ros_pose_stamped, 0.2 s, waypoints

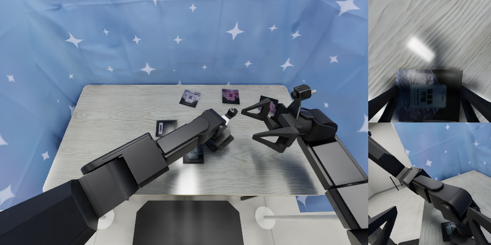R 427 -150 244, 1 100 1, 93 0 -36, 98. L 496 -100 17, 17 -21 -96, -76 -65 1, 85. Base. Camera 217 23 610, 50 0 -87, 0 -100 0
right_pose: {position: {x: 0.4272, y: -0.1500, z: 0.2435}, orientation: {x: -0.581, y: -0.397, z: -0.406, w: 0.583}}
right_gripper: {position: 0.0983}
left_pose: {position: {x: 0.4961, y: -0.0999, z: 0.0165}, orientation: {x: 0.899, y: -0.416, z: 0.121, w: 0.062}}
left_gripper: {position: 0.0851}
base: {forward: 0.0000, left: 0.0000, turn_left: 0.000}

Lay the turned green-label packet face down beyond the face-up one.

right_pose: {position: {x: 0.4273, y: -0.1499, z: 0.2434}, orientation: {x: -0.581, y: -0.396, z: -0.407, w: 0.583}}
right_gripper: {position: 0.0998}
left_pose: {position: {x: 0.4916, y: -0.0941, z: 0.0259}, orientation: {x: 0.903, y: -0.412, z: 0.106, w: 0.055}}
left_gripper: {position: 0.0780}
base: {forward: -0.0001, left: 0.0000, turn_left: 0.001}
